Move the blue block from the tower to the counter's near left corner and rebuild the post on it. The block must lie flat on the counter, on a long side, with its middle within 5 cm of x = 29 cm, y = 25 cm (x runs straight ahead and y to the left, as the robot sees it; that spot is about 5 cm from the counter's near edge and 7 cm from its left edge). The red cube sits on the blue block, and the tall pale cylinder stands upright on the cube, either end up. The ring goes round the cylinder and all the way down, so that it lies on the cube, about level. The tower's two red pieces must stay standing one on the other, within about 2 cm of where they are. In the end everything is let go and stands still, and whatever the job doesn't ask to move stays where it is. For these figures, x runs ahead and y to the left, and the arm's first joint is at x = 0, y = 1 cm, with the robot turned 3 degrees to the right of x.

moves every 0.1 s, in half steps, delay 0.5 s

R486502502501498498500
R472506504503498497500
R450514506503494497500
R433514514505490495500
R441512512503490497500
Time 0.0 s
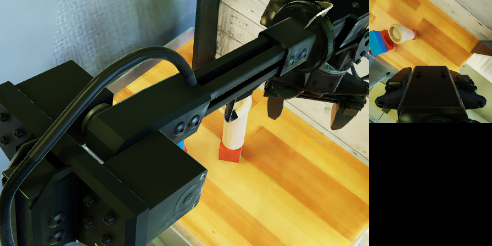C553 R529616342496599516401494514056

R442518516503488497500
R441526518505488496500
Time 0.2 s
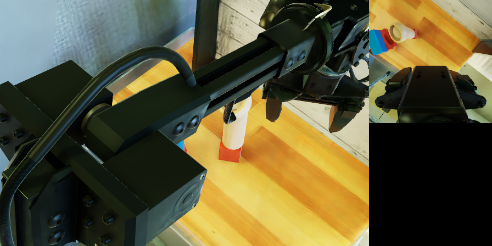C553 R526618341496599515401494512056

R438528517503488497500
R443534520504488499500
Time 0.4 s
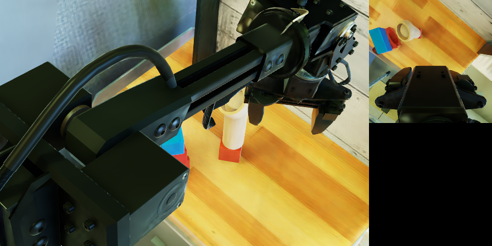C553 R519620342497599516400496508056

R447542525502488499500
R446546523500488500500
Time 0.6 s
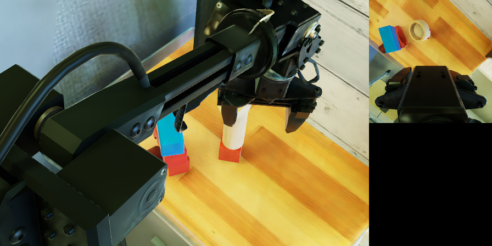C553 R516621343497599517400497505056

R464530514
R472530512499496502500
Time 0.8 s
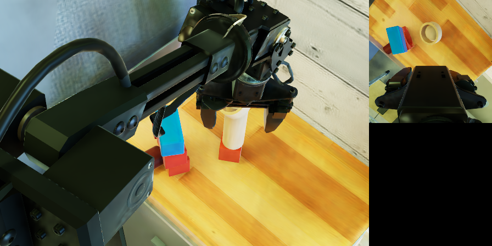C553 R509624345497598517400497500056

R476532517500498500500
R473532516500498500500
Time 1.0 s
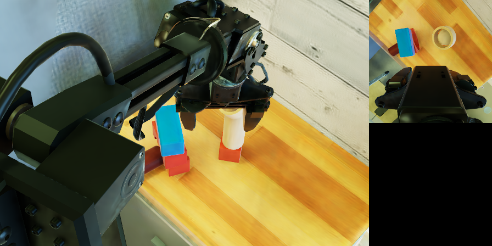C553 R505626347498598520400499495056

R477528513500496500500
R482522511
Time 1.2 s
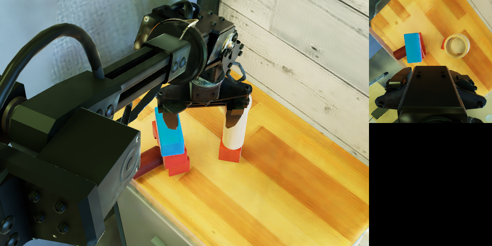C553 R500630349497598519400499490056

R486520508500500500500
R489518507
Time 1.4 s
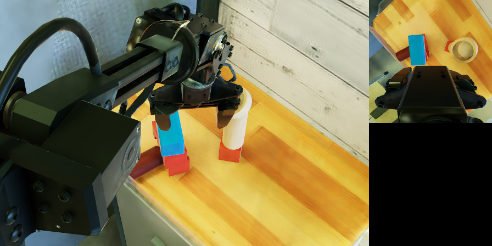C553 R499632351498598520401500489056

R490514509502500501500
R493514512
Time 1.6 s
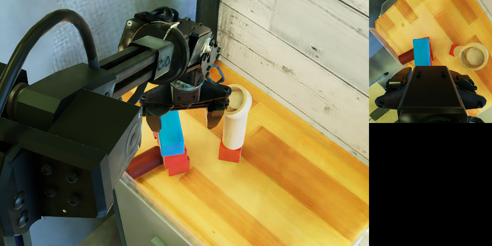C553 R496634352498598520401500487056

R494512510502500499500
R492512510
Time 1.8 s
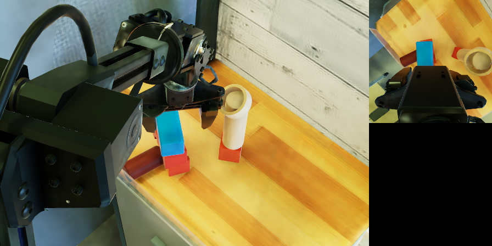C553 R495636354498598520401500486056

R496506507
R497504505
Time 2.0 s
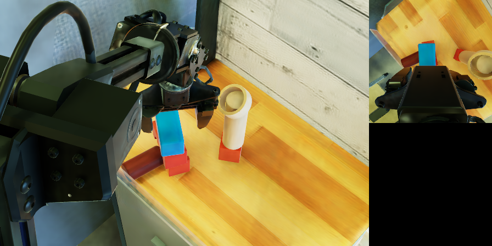C553 R494637354498598520401501486056

R501504504
R501502504
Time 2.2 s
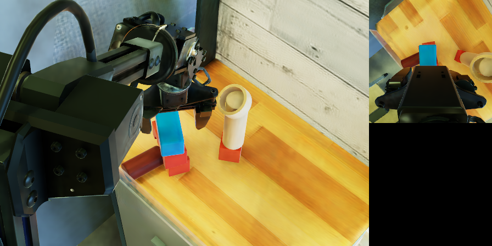C553 R494638354498598520401501485056

R501504504
R501502504
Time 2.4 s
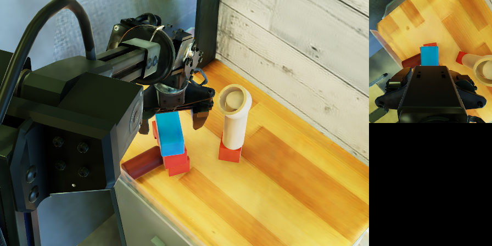C553 R493639355497598520401501484056

hold
hold
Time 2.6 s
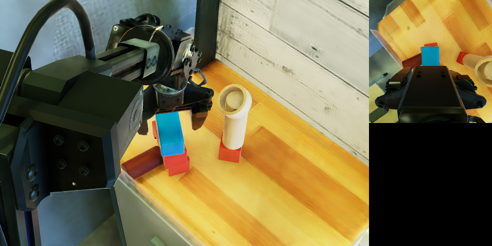C553 R493639355497598520401501484056

hold
hold
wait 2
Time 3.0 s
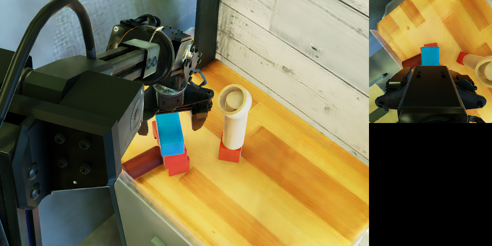C553 R493639355497598520401501484056

R501512496
R501522489499500502500
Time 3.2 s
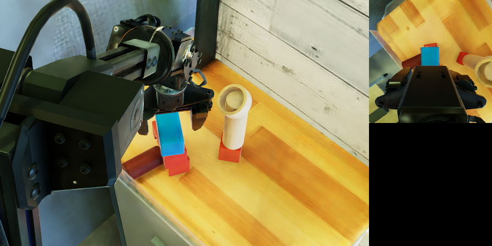C553 R493639355498598521401501485056

R501532487
R501540489
R500536492
R499532490
R498518492496500501490
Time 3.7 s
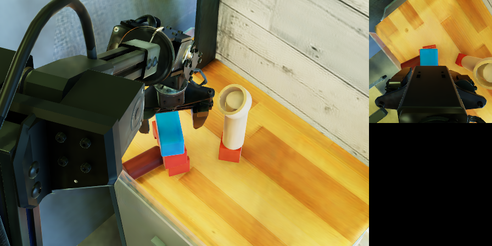C553 R493640356498598522401501486056

R498508492496500501490
R498502494498498501460
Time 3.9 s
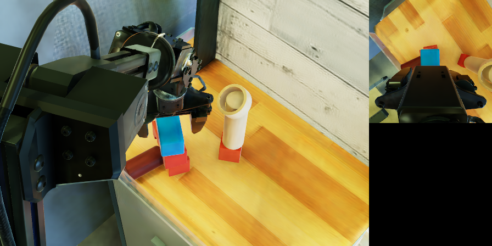C553 R493643356497598522401501485056

R498502494498500501460
R496484499500498500467
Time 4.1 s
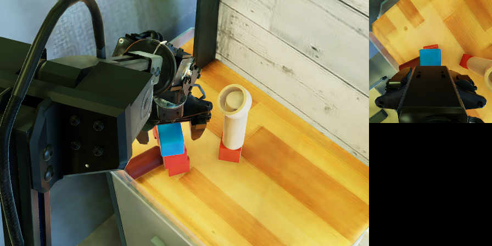C553 R493646356497598521401500485054

R493464506501496498472
R490460509501498498472
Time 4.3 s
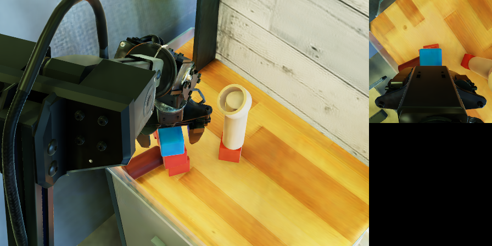C553 R493647355497598521401500485040

R490460509500500500472
R492472508
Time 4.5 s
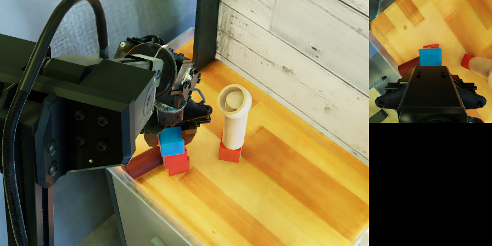C553 R493647355497598521401500485029

R496484507
R497492503
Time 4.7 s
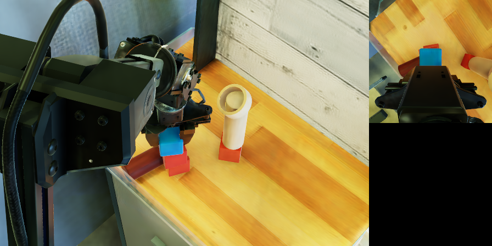C553 R492646355497598520401500485029

R499492502
R499492502
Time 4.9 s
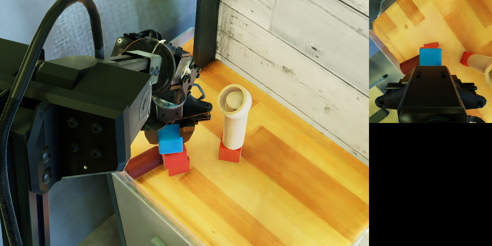C553 R492643355497598519401500486029

R499492502
R499494502
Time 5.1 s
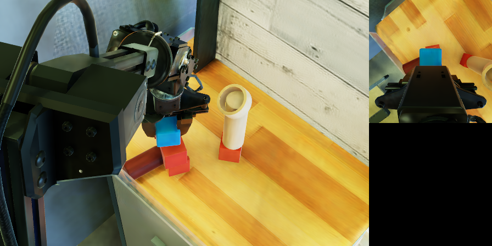C553 R492642356497598520401500486029

R500496500
hold
hold
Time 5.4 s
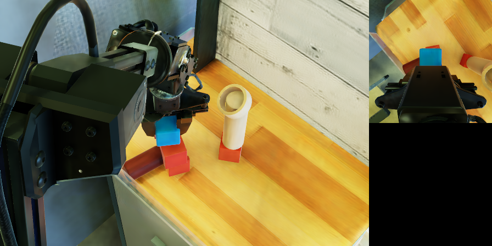C553 R492642356497598520401500486029

hold
hold
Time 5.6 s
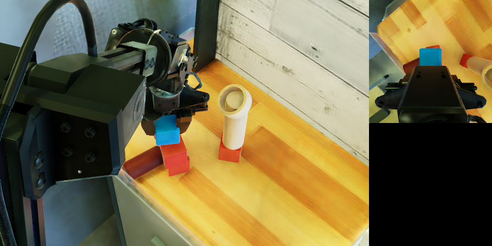C553 R491641356497598520401500485030

R488502508500506500490
R475506515498512501490
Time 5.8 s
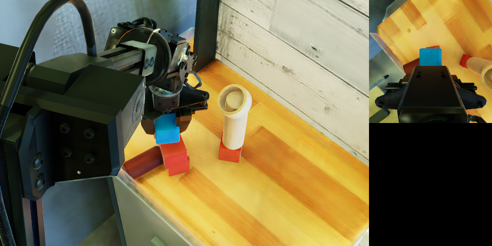C553 R492641356497598520401500485030

R454506529500518500490
R440504539500524500490
R448506531498514501490
R450510528498516501490
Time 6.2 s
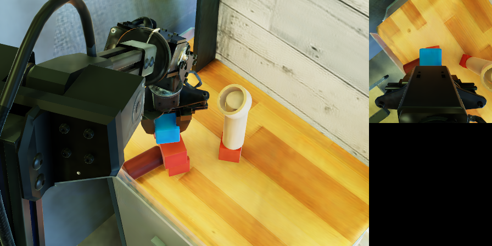C553 R491641357498598520401500490030

R447514533498528501490
R451532534500528500490
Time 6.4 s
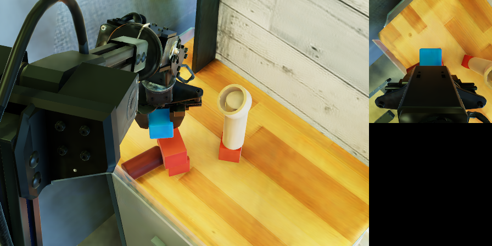C553 R488640359500598522400500497030

R458552528500526500490
R478566510498522501490
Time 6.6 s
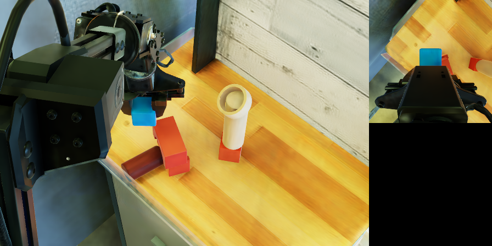C553 R482639363501598522400500503030

R491564498498516501490
R500556494498514501490
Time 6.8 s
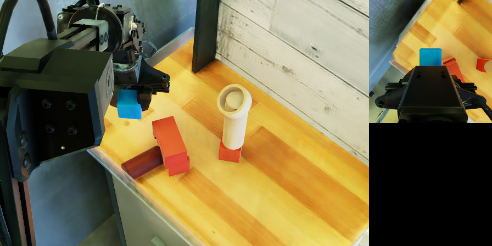C553 R478640366503598522401500516030

R500548494498512501490
R498534492498506501490
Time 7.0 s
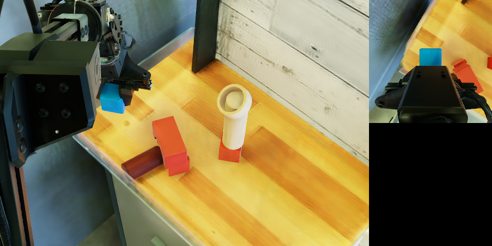C553 R473645369506598520404500529030

R499528498500504500490
R499528504
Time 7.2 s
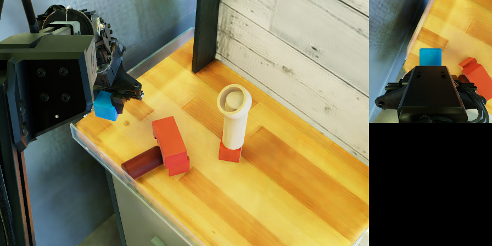C553 R473649370507598520406500533030

R501528504500504500490
R501524502
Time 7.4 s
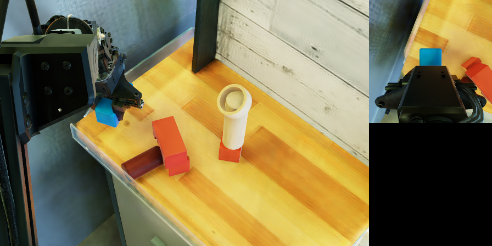C553 R473653369508598520408500538030

R501520504
R501520502
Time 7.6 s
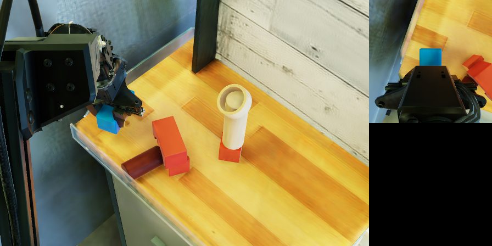C553 R473655369508598520408500540030

R501522502502502501490
R501516504
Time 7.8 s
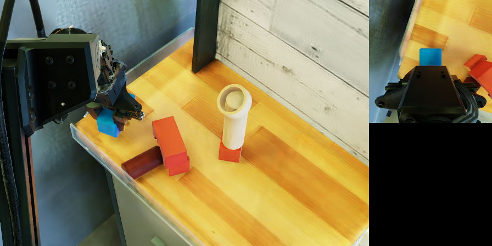C553 R473658369509598518409501541030

R500512500
R500510500
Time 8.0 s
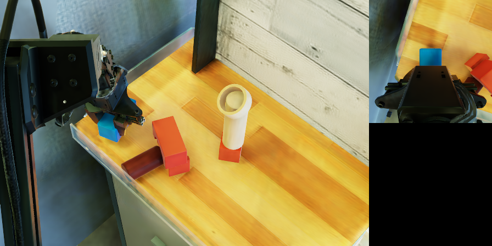C553 R473659369509598518409501541030

R501506502502500499518
R502508499500500500518
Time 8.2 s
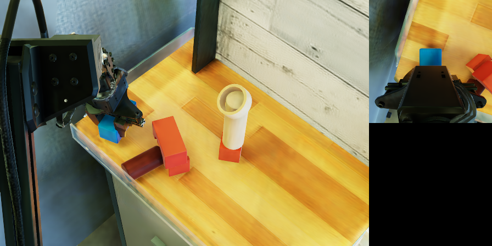C553 R473660369509598519409500542030

R501506502500500500514
R500506500
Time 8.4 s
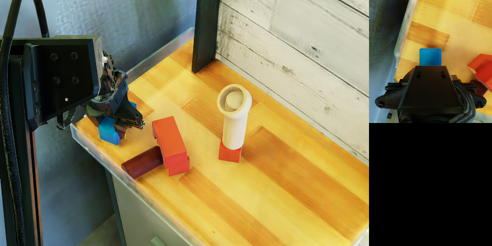C553 R473661369509598519409500542030

R500504500
hold
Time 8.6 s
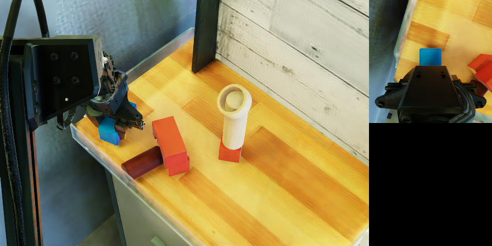C553 R473661369509598519409500542031

hold
hold
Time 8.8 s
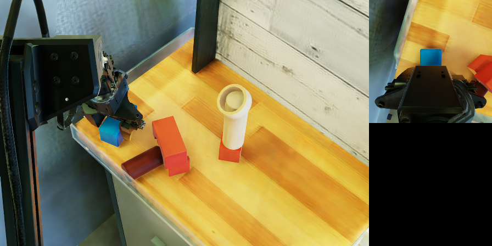C553 R473661369509598519409500542045

R503486495504500501500
R506472492507500502500
